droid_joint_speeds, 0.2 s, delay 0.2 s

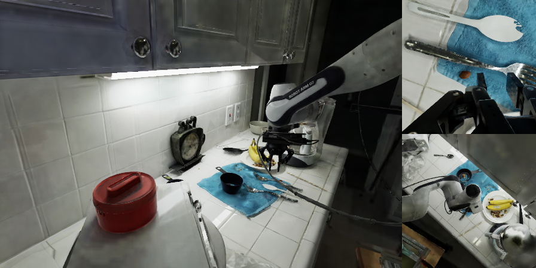R joints -12 13 -24 -117 5 128 40, 470 -334 68, -3 0 -100, 98 20 -3, 25. Camera 395 525 506, 41 -85 -34, -90 -44 2

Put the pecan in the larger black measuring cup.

[-0.05, 0.01, 0.00, -0.07, 0.03, 0.11, -0.08, 0.70]
